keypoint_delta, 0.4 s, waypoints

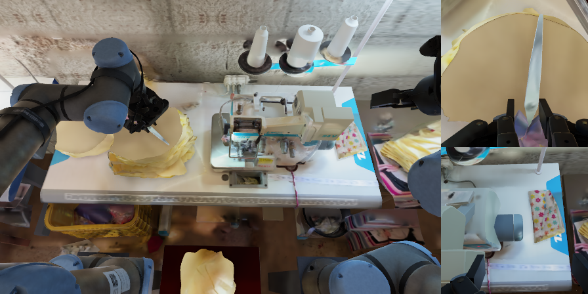R 398 479 355, 1 89 46, 100 0 -3, 87. L -217 703 434, 3 100 3, -61 4 -79, 27. Camera 866, 1 89 45, 100 -1 0

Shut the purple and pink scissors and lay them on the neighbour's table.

R500500500495500500504500500 L480451499517500521482502479
